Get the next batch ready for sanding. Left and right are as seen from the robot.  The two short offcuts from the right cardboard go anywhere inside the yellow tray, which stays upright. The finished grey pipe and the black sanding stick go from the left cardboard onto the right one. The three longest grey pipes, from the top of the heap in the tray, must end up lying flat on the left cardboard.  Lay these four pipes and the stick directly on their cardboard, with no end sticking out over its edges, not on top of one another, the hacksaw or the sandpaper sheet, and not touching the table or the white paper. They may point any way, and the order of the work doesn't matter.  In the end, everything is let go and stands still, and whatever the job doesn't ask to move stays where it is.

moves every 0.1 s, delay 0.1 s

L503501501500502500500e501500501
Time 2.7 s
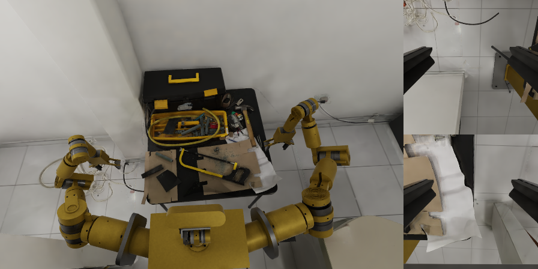C562 R602815387498600497600502507092e639762354 L368811361501600502600498505091e332766332

R497499500 L510503503501508500500e504501502
R497499500 L522507506502516499500e508503504
R498500500 L533510507503523498500e512504506
L541511506504527498500e516505507
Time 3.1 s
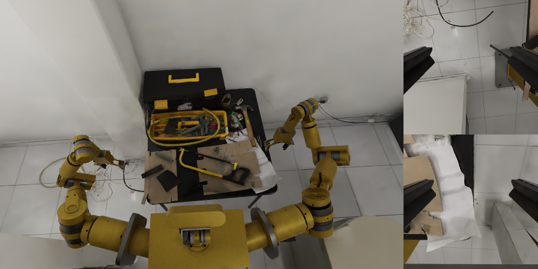C562 R602815387498600496600502507092e639762354 L377814364504600504598496483091e336767334

L548512505504531498500e519505509
L552513503504533498500e520505509
L554513501505533497500e521506508
L553511498506532497500e520506506
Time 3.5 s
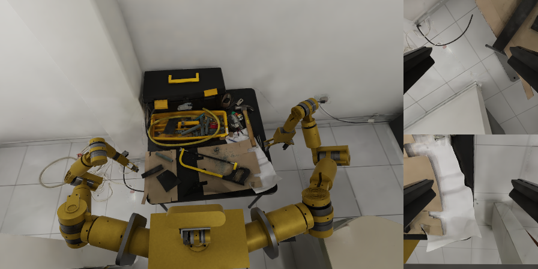C562 R602815387498600497600502507092e639762354 L399819367511599507579495439091e344769338

L548509496506530497500e519505506
L541508494505526498500e516504505
L530506495504519499500e513502504
L517503497503511499500e507501502
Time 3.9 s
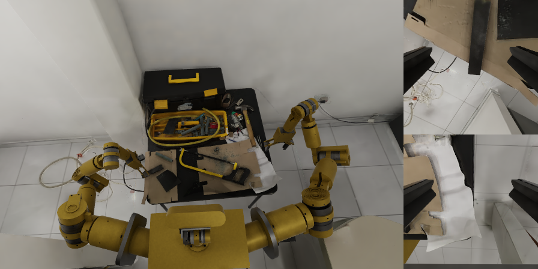C562 R602815387498600497600502507092e639762354 L417823366518598509551499414091e350771340

L506501499501504500500e502501500
hold
L498500500
L497500500
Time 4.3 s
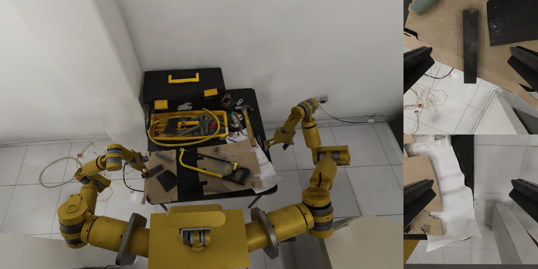C562 R602815387498600497600502507092e639762354 L420823365519598509548499412091e352771341

L498500501
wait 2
L499505500500500500478
L500510500500500500478
L500513500500500500463
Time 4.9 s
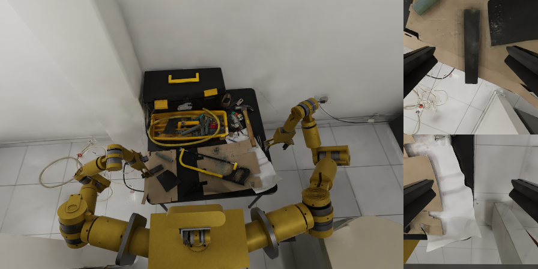C562 R602815387498600497600502507092e639762354 L420825365519598510547500412069e351772340

L499513500500500500479
L499513499500500500482
L500513499500500500494e503512492
L500514500e504512492
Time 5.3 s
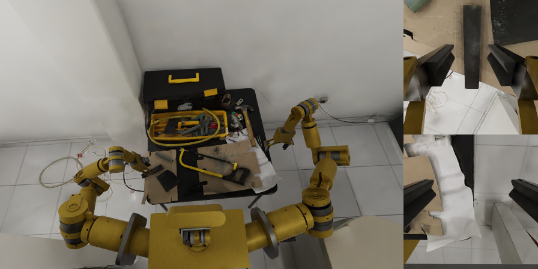C562 R602815387498600497600502507092e639762354 L419830366518598510547501412043e350775337

L502514498
L501513499
L501513500
L500510499
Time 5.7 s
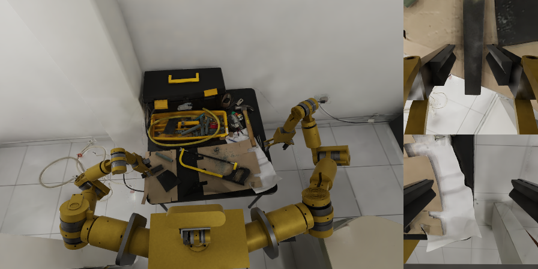C562 R602815387498600497600502507092e639762354 L420835366519598510547500412042e351778334

L500507499
L500503500500500501472e506506497
L500501500500500501472e506505498
L503500498499500499482
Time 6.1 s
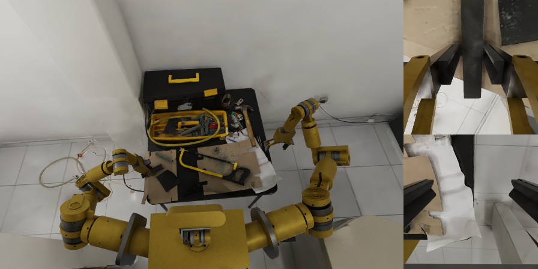C562 R602815387498600497600502507092e639762354 L420837366518598510547501412026e351780333

L500500499500500499489
L499500500500500500489
L500500500500500500489
L501488500
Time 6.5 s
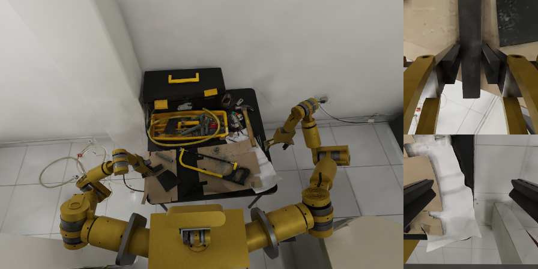C562 R602815387498600497600502507092e639762354 L420837366519598510547500412026e352780334

L501476499
L509472499
L515474498
L512484499
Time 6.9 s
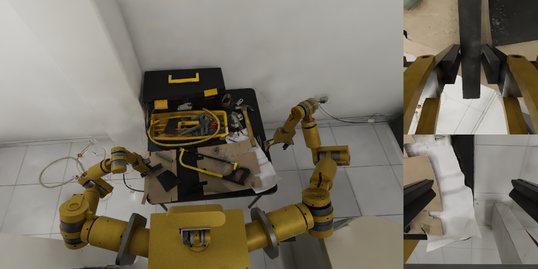C562 R602815387498600497600502507092e639762354 L422828364518598509548500412026e355777337

L505494501e509501502
Le505503499
hold
hold
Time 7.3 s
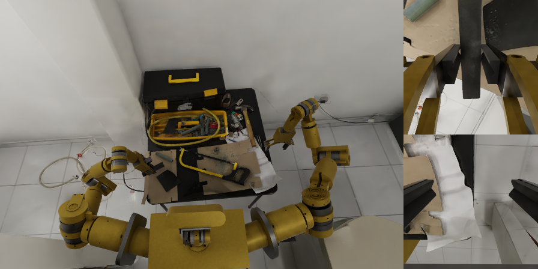C562 R602815387498600497600502507092e639762354 L424826365519598510547500412026e359777339

hold
L509501499499501500490e506500502
L534503495498504498490e521498507
L565504489496507496490e540496511
L590503481496510495490e557492514
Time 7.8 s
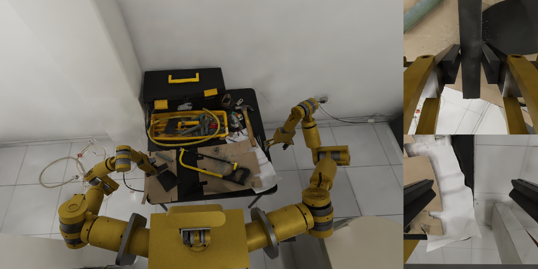C562 R602815387498600497600502507092e639762354 L437828363522597506543495410026e368775342

L607501474497512495490e571486513
L613500467498513496490e579479509
L610498463500513497490e580474502
L602498463503512498490e577471494
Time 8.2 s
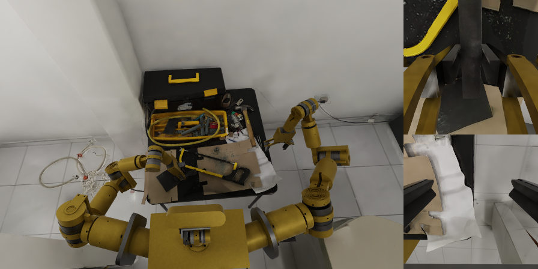C562 R602815387498600497600502507092e639762354 L482829353528596498527490404026e396768346

L591497464506511498490e571470488
L574496469507509498490e559473484
L554496477506507499490e544478484
L532496485504504499490e527486489
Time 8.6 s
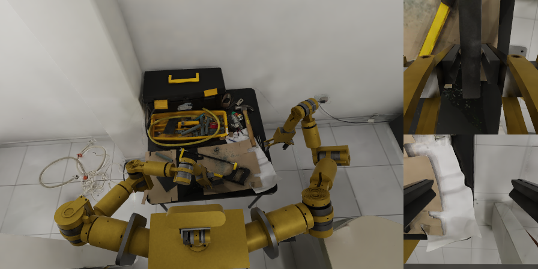C562 R602815387498600497600502507092e639762354 L514828342530595502514498401026e419759343

L513498494e511494495
L503499498
hold
hold
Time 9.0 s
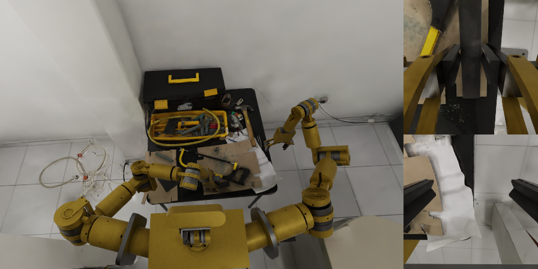C562 R602815387498600497600502507092e639762354 L518827340531595503512499401026e424756341

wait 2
L499504500
L499508500
L500510499
L499510499e497494505
L499510499e496492506
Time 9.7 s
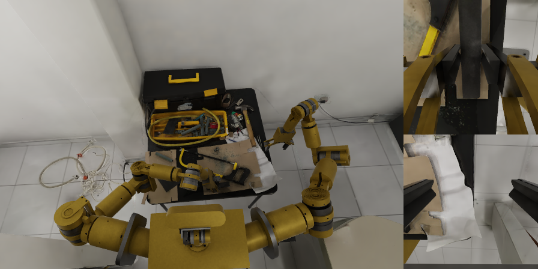C562 R602815387498600497600502507092e639762354 L518831339531595503513499401026e423757341

L498509504
L499508502
L499507500
L499505500e499494504
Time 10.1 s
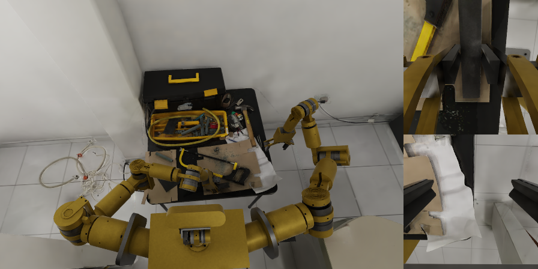C562 R602815387498600497600502507092e639762354 L518833340531595504513500401026e422756342

L500504500e499491505
L499501503501500500520
L500500501500500500520
L500500500500500500516
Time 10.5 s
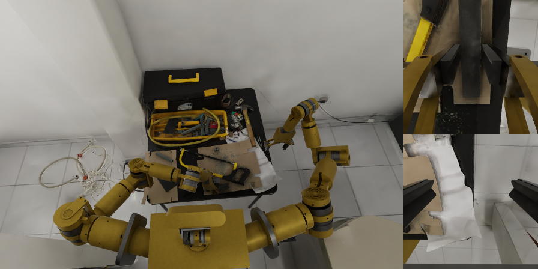C562 R602815387498600497600502507092e639762354 L517835340531595504513500401042e422755343

hold
hold
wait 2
L495481502500501500500
L491462503
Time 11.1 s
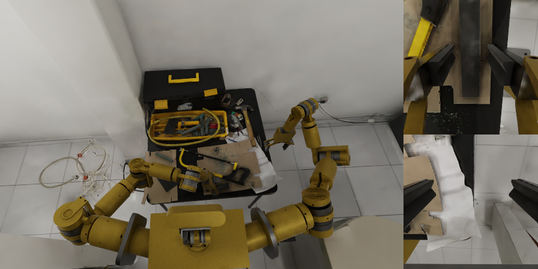C562 R602815387498600497600502507092e639762354 L516833339530595503512499401044e420753345

L483461512500507497495
L475466520500514495495
L468471526499513496490e456484526
L467472526499512496494e457484522
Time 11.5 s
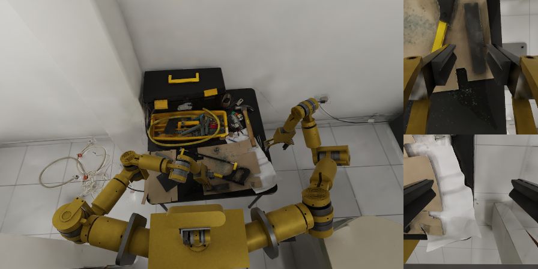C562 R602815387498600497600502507092e639762354 L507818344535594497495498400038e411748351

L480482520500506497500
L494494509
hold
hold
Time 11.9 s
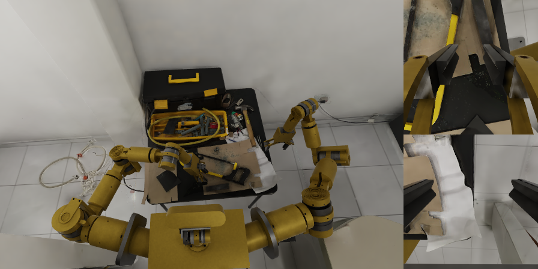C562 R602815387498600497600502507092e639762354 L502813349537593495489499401034e401745355

L499501502e500500500
L495501508500501500500e497501501
L490501516501502501500e493502502
L485502524501502501500e489503502
L480503529500502501500e484505503
L474504533500503501500e480506503
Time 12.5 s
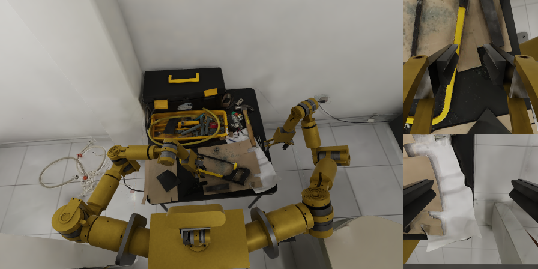C562 R602815387498600497600502507092e639762354 L495814358536593494484500401034e397746356

L469505536500504500500e477506503
L463506538499504500500e474507503
L459507538499504500500e473507502
L456507535499504500500e473507501
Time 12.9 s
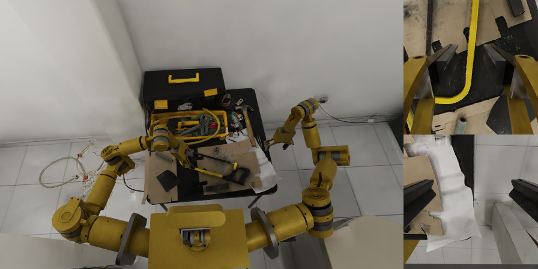C562 R602815387498600497600502507092e639762354 L480816372535593491476500403034e388748357

L452507533498505499500e472507500
L451508530498505498500e471507499
L451508526498504498500e471507498
L452508521498505498500e473506498
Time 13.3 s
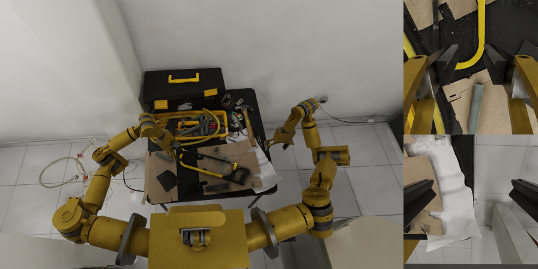C562 R602815387498600497600502507092e639762354 L460819384536592486466499406034e377751356

L454507518498505497500e475505497
L457506514498504496500e476505496
L461505510498504496500e478505496
L467504508499503497500e482503496
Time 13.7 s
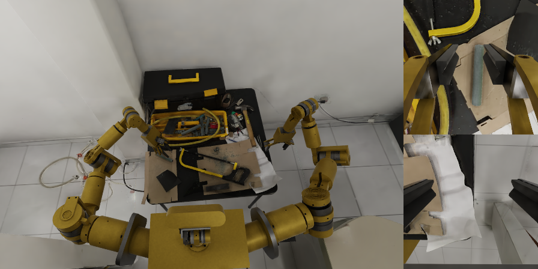C562 R602815387498600497600502507092e639762354 L442822389539590481458499409034e367753355

L474502506499502497500e485502497
L480502504499502498500e489502498
L488501502e494501498
L496500501e497501499
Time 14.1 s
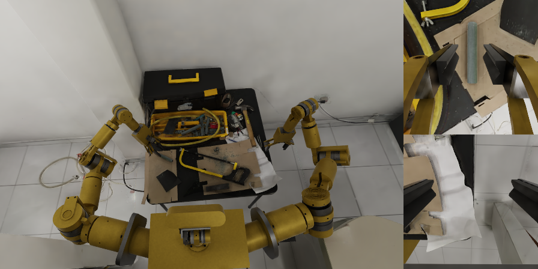C562 R602815387498600497600502507092e639762354 L434823390541589479455499411034e363754354

hold
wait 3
L502505498
L503510497
L504512496500501499500
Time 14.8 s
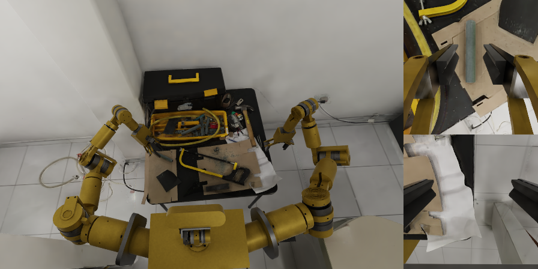C562 R602815387498600497600502507092e639762354 L434824389541588479455499411034e363755353

L504512497
L503512497
L503512497
L503513497
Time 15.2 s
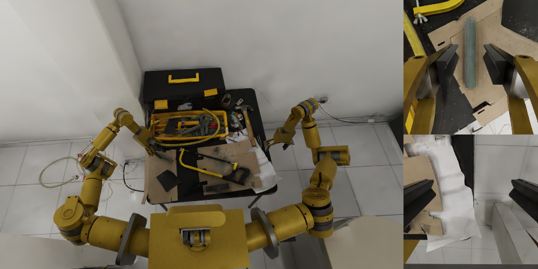C562 R602815387498600497600502507092e639762354 L436829389542588479455500411034e363758352

L503513498
L503513498
L503513498
L502509498
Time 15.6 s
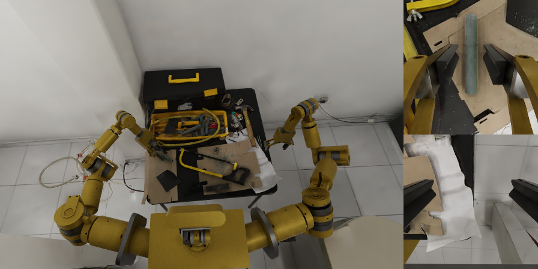C562 R602815387498600497600502507092e639762354 L437834388542588479455500411034e363760351

L501506498
L500503499500500500474
L500501499500500500474
L500500500500500500484
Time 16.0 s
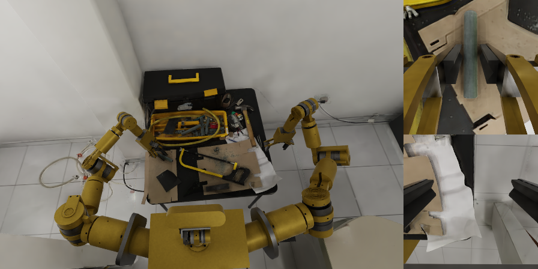C562 R602815387498600497600502507092e639762354 L437836388542588479455500411018e364761351

L500500500500500500491
L500500500500500500491
L500500500500500500491
L503481500
L507462500
L522460499
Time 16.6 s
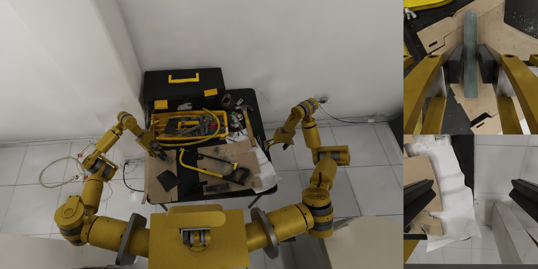C562 R602815387498600497600502507092e639762354 L438829387541588478455499411018e365759352

L534467495
L523482495
L507494499
hold
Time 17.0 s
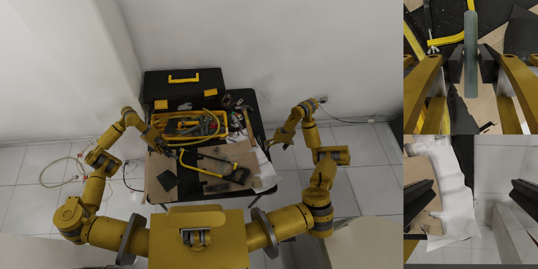C562 R602815387498600497600502507092e639762354 L448820386543588479455500411018e370755355

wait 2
L509502500500499501490e507500501
L532506499499497501490e523500502
L560510495498494500490e542501501
L583513488498492501490e558500498
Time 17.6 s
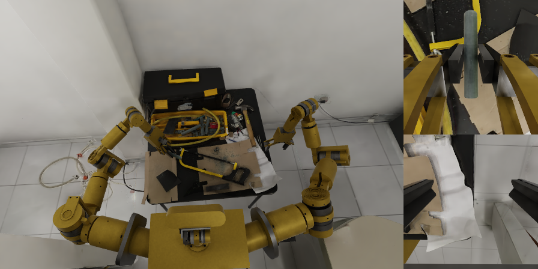C562 R602815387498600497600502507092e639762354 L459823387543588480461498408018e379754355

L598514480499492501490e570498493
L601511473501493500490e572496486
L600507468501494500490e571494480
L588504466501495500490e565493477
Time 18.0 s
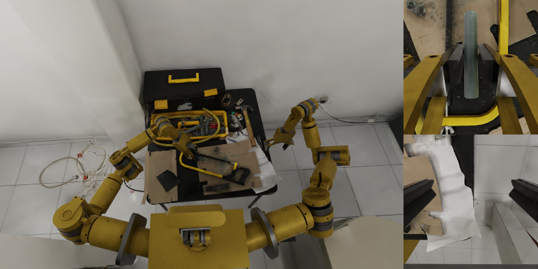C562 R602815387498600497600502507092e639762354 L499828380544588486474497403018e404753352

L570500469502496499490e548494478
L542498477e527498486
L516499489e511499494
L504500497
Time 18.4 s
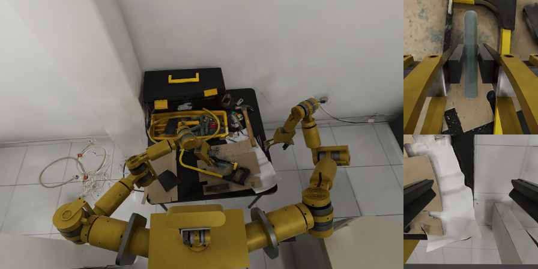C562 R602815387498600497600502507092e639762354 L519828372545588489477499403018e420751346

hold
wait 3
L500504500
L500508500
L500509500
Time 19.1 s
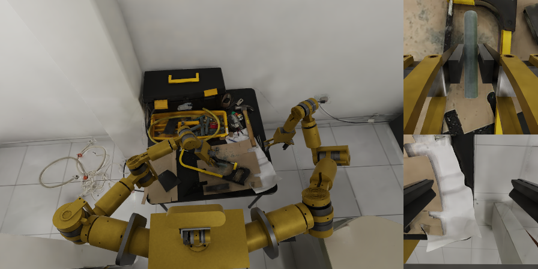C562 R602815387498600497600502507092e639762354 L519829373546588489478500403018e420751345

L500510499
L500510499e496500502
L500510500e496499503
L498509503
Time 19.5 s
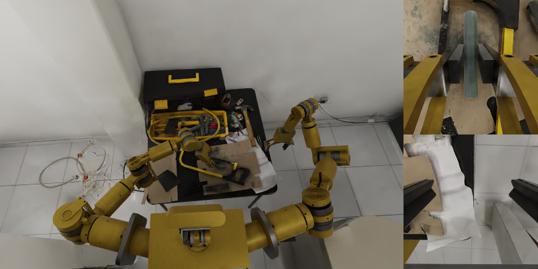C562 R602815387498600497600502507092e639762354 L520834372545588489477499403018e421752345

L499507501
L500505500
L500504500
L500502500500499500515e496498503
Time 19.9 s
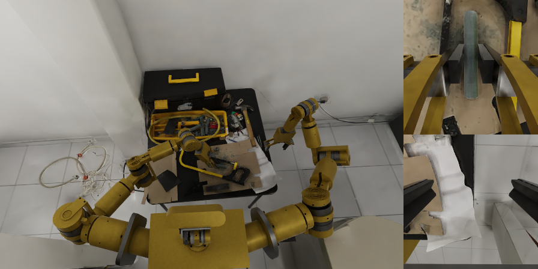C562 R602815387498600497600502507092e639762354 L519835374545588490478500402018e420752345

L500501499500499500515e495498504
L498501501501500500512
hold
hold
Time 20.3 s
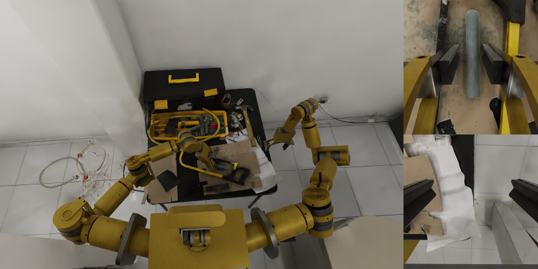C562 R602815387498600497600502507092e639762354 L520836373546588490478500402031e419752346

hold
hold
L496480504500499500500
L492460508500498500500
L486457524503492499500
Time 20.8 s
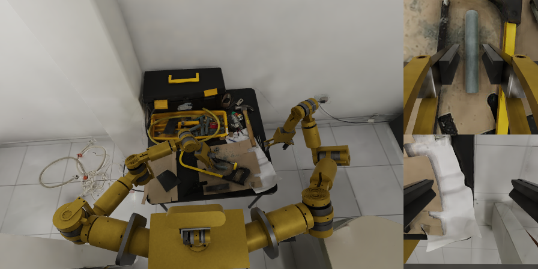C562 R602815387498600497600502507092e639762354 L518829374545589490480500402031e416750348

L481464535505486498500
L485482524504491499500
L494495508
hold
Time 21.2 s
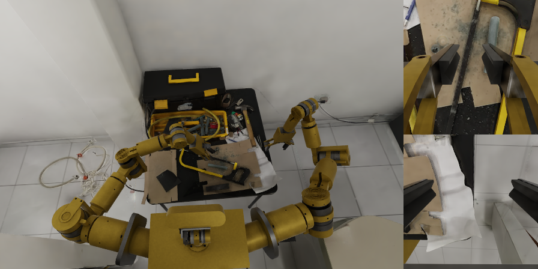C562 R602815387498600497600502507092e639762354 L513819383547588500493504400031e408747353

hold
hold
L483500533502493499500e485505504
L438500602507475497500e453514511
L390499649510462496500e426519513
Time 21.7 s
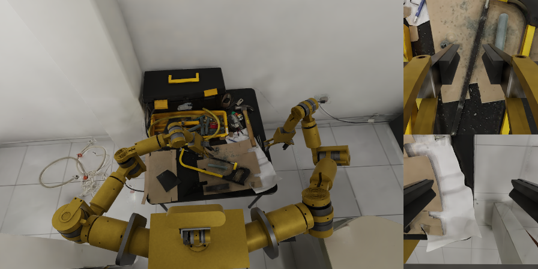C562 R602815387498600497600502507092e639762354 L503818400548587512508510401031e401749354

L420501592506477498500e451512506
L443501553504485500500e469507502
L472499527502492500500e486503500
L486501511
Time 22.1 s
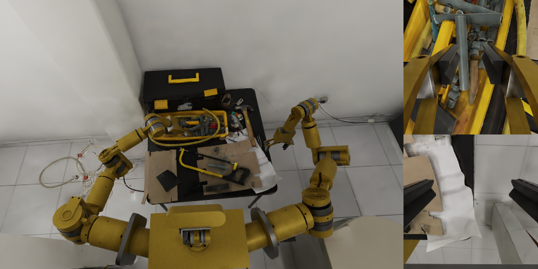C562 R602815387498600497600502507092e639762354 L473818430543585532536517408031e386753356

hold
hold
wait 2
L503504501
L506508502
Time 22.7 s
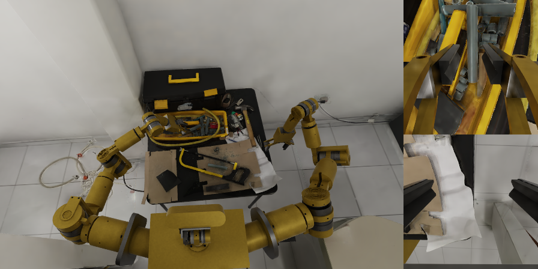C562 R602815387498600497600502507092e639762354 L474819431543585532535516408031e385753356

L507510501
L506511501
L506511502
L506512502
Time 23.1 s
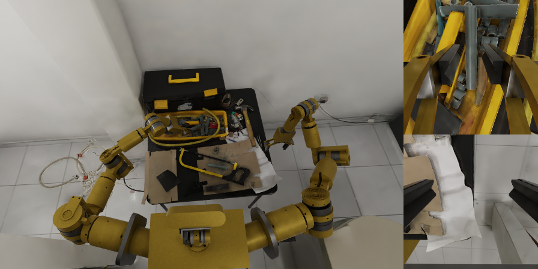C562 R602815387498600497600502507092e639762354 L477823432543584532536516408031e388754355

L505512502
L505512502
L505512503
L505512503
